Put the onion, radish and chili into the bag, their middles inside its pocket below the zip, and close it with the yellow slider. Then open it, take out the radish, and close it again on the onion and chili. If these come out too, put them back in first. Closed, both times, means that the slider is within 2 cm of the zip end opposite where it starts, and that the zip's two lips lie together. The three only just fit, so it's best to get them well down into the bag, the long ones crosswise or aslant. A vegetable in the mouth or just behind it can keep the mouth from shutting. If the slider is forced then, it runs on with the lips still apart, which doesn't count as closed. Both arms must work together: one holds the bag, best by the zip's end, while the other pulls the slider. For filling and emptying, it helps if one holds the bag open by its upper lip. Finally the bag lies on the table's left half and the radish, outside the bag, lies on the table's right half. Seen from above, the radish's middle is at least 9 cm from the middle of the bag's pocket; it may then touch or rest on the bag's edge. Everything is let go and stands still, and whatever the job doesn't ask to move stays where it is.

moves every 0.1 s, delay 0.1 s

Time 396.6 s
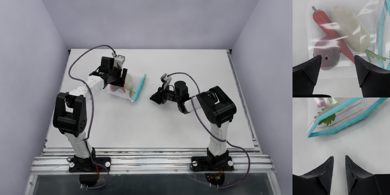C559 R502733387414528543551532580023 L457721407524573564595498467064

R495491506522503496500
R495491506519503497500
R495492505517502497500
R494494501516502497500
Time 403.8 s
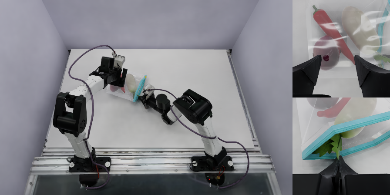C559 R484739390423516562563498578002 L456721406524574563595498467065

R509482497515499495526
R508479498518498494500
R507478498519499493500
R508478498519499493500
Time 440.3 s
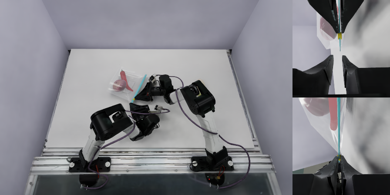C559 R480734386404525511524596490006 L476732375476519595522597486018

L500502500
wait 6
L502502505
L503503509
L504503510
L507500511
L508496512501501497500
L508494511502501496500
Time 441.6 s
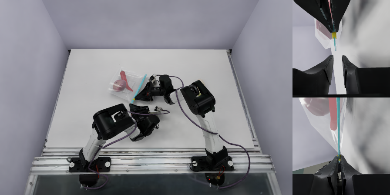C559 R480734386404525511524597490006 L475735375475520595519597485018

L508495509502502496494
L508496508501502496494
L508496508501502496500
L507497508501501496500
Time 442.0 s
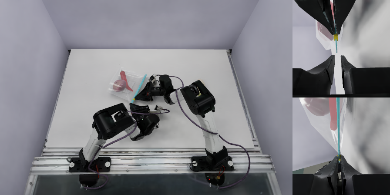C559 R480734386404525511524597490006 L476734376476519595519597485013

L506496507501501497500
L505497505
L503499502
hold
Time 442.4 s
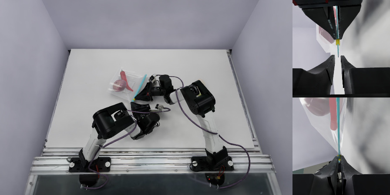C559 R480734386404525511524597490006 L477734377477519595522597486013

hold
hold
hold
L500500500500500500488
L500500500500500500488
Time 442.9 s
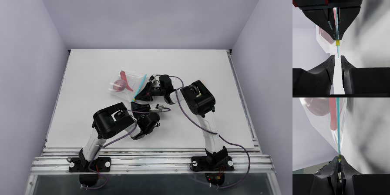C559 R480734386404525511524597490006 L477734377477519595522597486010

L500500500500500500493
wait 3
R499500500
R499500499
R498500497
R498500495
R498500493
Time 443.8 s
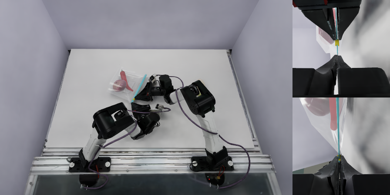C559 R480734386404525511524597490006 L477734377477519595522596486002

R497500490
R496499488
R495498487 L499498500
R494498486 L499498500
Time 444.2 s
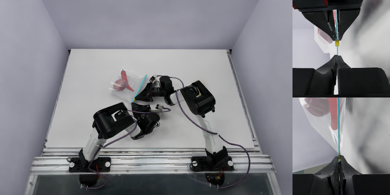C559 R480734386404525513524597490006 L478734377478520595522596485002

R495498488 L499498500
R495498489 L499498500
R496498490 L499498500
R496498490 L499498500
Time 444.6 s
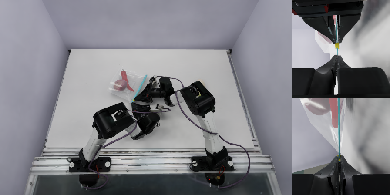C559 R480734385404525514524597490006 L478734377478520595522596485001

R496499490 L499498500
R496499490 L499498500
R496499491 L499498500
R497499493 L499498500
R499499495
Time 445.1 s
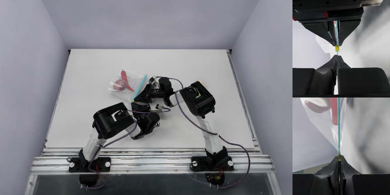C559 R479734384404525513524597491006 L477734377477519595522597486001

R500500497
R501500498
hold
R501500498
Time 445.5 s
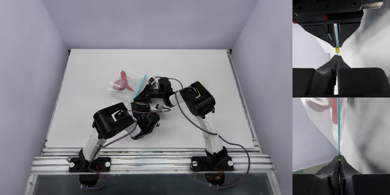C559 R478734383404525513524597491006 L477734377477519595522597486001

hold
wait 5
R499500496
R499500494
R499500494
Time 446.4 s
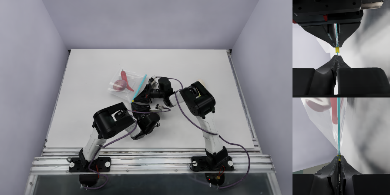C559 R478734383404526513524597491006 L477734377477519595522597486001

R499501494
R498501494
R498502494
R498502494
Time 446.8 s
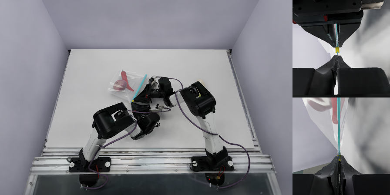C559 R479733383404526513525596491006 L477733377477519595522597486001

R498502494
R498502494
R498501495
R498501495
R498501495
R498501495
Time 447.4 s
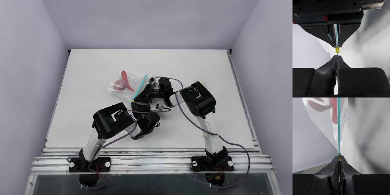C559 R479733383404525514524597491006 L477734377477519595522597486001

R498501495
R498501495
R498501495
R498501496
R498501496
R498501496
R498501496
R498501496
R499501496
R499501496
R499501496
R499501496500498501518 L500500500500500500524
R499501496500498501518 L500501500500500500524
R499501497500499500516 L500500500500500500520
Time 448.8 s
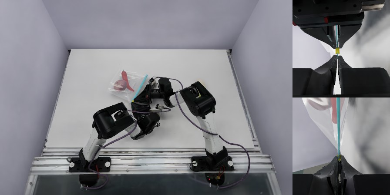C559 R478734379404526509525596489022 L477733377476519595521597486023

R502498511502503500500 L502501500
R502498511502503501500 L503501500
R502498511502503501500 L503501500
R502498510502503501500 L502501500
R502498510502503501500 L502501500
R503498510502503501500 L502501500
R507497509502503500500 L501500497
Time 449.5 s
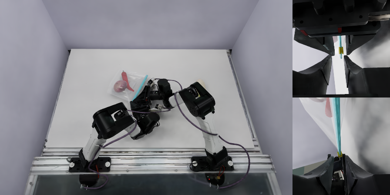C559 R478734379404526509525596489023 L477733377476519595520597486024

R510496508502503500500 L499500493
R518493507502503500500 L496499487
R524491506502503500500 L492499480
R529483505503503500500 L488495476
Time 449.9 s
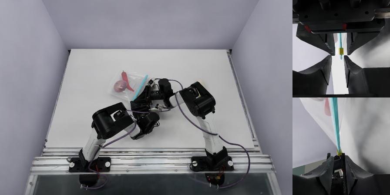C559 R480735378404526506525596488023 L477733377478519596524596486024

R531470509505504500500 L488492472499499503500
R529453511506504501500 L486484473499498504500
R526443509506504501500 L483477474499496506500
R525441508505503500500 L481469476499495507500
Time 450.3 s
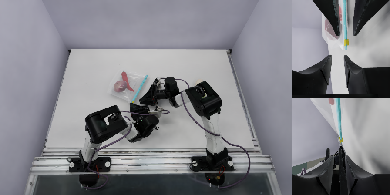C559 R488729379403525507524596488023 L477728372482520596528595485024

R525443505503503499500 L480466476499495509500
R525446504502503498500 L479465476499496510500
R525447505501504497500 L480464477499496511500
R518461506501504497500 L483477482499496511500
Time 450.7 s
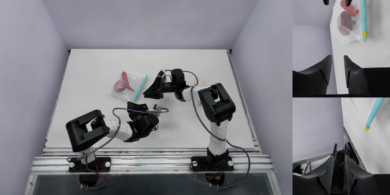C559 R494712379403523507522597490023 L475716367482520596531594486024

R512474507502504498500 L486488488499496511500
R507487507502504498500 L490498492499496511500
R505495507501504498500 L492501494499496511500
R505494508502504498500 L493500494500496509500
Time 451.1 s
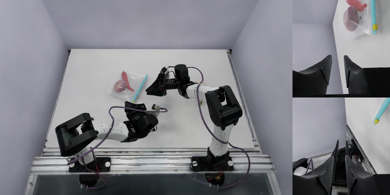C559 R496705379403524507523597489023 L473712365481521596528595485024

R504493509504504499500 L495499495501496507500
R504492509504504499500 L495499496501497506500
R502491509505504500500 L496501497501498506500
R501492507504504500500 L497502498501498504500
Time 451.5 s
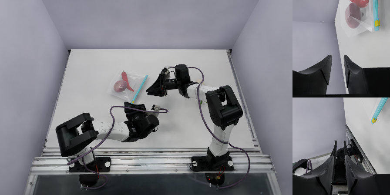C559 R497705380403525508524596489023 L472711364477520595524596486024

R500495505503503500500 L499501499
R499498503
R499500502
hold
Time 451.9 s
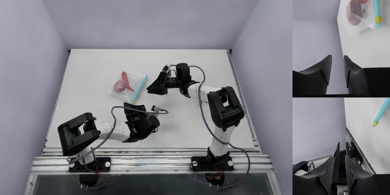C559 R498704381404525511524597490023 L471711363476519595521597486024

hold
hold
hold
hold
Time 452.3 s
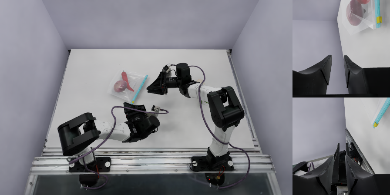C559 R498703381404525512524597491023 L471711363476519595521597487024

hold
hold
R500502499
R500502499
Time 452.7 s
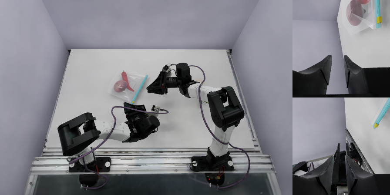C559 R497703381404524512524597492023 L471711363476519595522597487024

R500502499
R500502499
R500502499
R500502499
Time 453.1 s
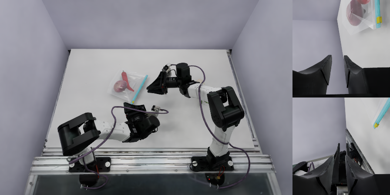C559 R497703381404524512524597491023 L471711363476519595522597487024

R500502499
R500502499
R500502499
hold
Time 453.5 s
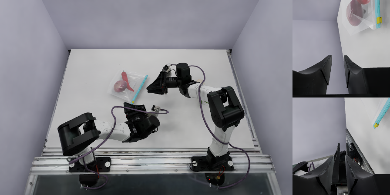C559 R497703381404524512523597491023 L471711363476519595522597487024

R500502500
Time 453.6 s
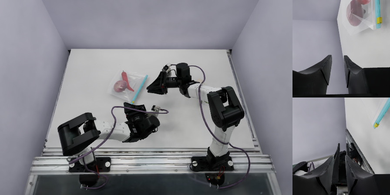C559 R497703381404524512523597491023 L471711363476519595522597487024

done
